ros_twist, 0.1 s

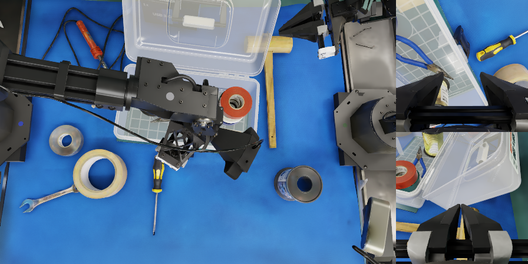R 197 -213 134, -8 91 -42, 99 13 9, 0. L -44 11 110, -6 16 -98, -86 49 14, 52. Camera -136 3 669, 19 -5 -98, 1 -100 5

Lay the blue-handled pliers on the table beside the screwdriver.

right_twist: {linear: {x: 0.000, y: 0.000, z: 0.000}, angular: {x: 0.00, y: 0.00, z: 0.00}}
right_gripper: {position: 0.000}
left_twist: {linear: {x: 0.088, y: -0.020, z: -0.016}, angular: {x: -0.12, y: -0.15, z: 0.65}}
left_gripper: {position: 0.053}
